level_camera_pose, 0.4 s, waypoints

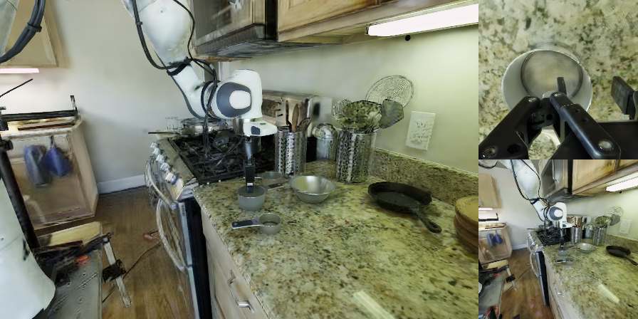R 20 334 687, 0 100 -9, -1 9 100, 51. Camera 374, -1 33 94, 100 4 0
R505583422500600491499509600051

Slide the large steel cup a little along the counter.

R506583422502600491499509600000
